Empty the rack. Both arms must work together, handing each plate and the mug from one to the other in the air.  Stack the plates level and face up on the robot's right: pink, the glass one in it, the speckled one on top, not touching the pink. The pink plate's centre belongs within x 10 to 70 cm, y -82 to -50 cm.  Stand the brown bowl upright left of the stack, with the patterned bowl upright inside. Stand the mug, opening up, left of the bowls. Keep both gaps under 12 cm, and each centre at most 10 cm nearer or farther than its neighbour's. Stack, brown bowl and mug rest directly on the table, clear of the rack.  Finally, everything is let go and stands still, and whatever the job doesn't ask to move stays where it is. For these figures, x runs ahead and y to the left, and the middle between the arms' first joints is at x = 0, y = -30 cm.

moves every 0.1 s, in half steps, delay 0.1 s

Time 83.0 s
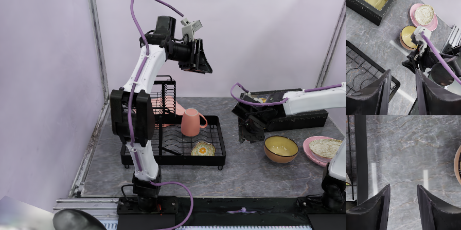C533 R570671463499572569600501500036 L535603475585535539551461423030

R452482494508476462500
R453482492508472457500
R465480495508478464500
R459484491508474462500
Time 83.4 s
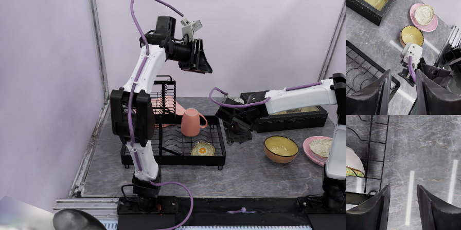C533 R559671461499573569598488515036 L535603475585535539551461423030

R466484491507472460500
R472480497509476466500
R473484494508474464500
R482484494508476464500
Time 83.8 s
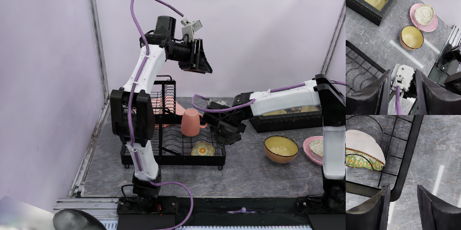C533 R550673458498574567593476528036 L535603475585535539551461423030

R477482497509476466500
R487482499510482472500
R496484500508482473500
R499480503508482473500
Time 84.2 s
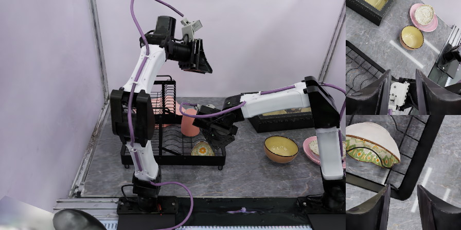C533 R545674456498575566586467539036 L535603475585535539551461423030

R494480502508480473500
R491482499506480473500
R496484500507482475500
R496486500503476472500
